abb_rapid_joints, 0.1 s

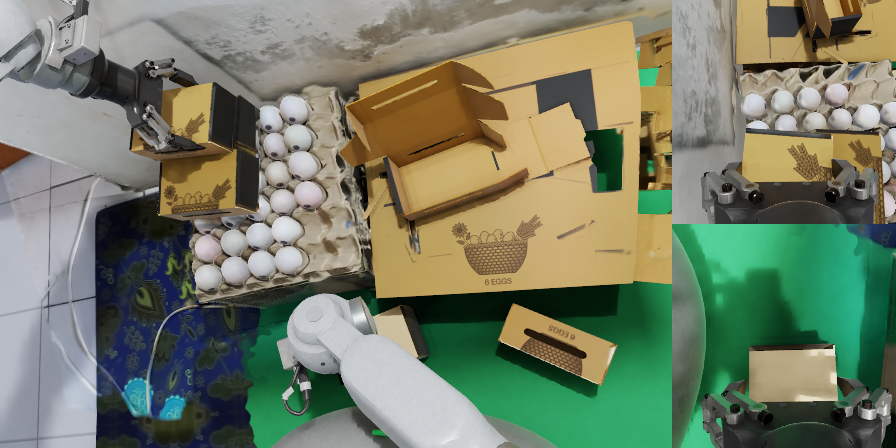R joints -34 89 -39 66 -42 -30 -65, 278 155 44, -11 23 -97, 91 43 0, 97. L joints 135 57 -59 -52 -64 1 60, 606 318 340, 2 -25 -97, -99 -14 1, 89. Camera 317 -200 974, 18 40 -90, 9 -92 -39
T_ROB_R: MoveAbsJ [-33.9,89.1,-39.4,66.3,-41.7,-30.0,-65.0], vmax, fine, tool0;
T_ROB_R: g_MoveTo 96.6;
T_ROB_L: MoveAbsJ [135.4,57.2,-58.7,-52.4,-63.8,0.6,59.9], vmax, fine, tool0;
T_ROB_L: g_MoveTo 88.6;

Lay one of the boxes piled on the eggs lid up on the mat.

T_ROB_L: MoveAbsJ [128.7,54.1,-57.3,-61.4,-62.5,3.7,58.0], vmax, fine, tool0;
T_ROB_L: g_MoveTo 84.3;
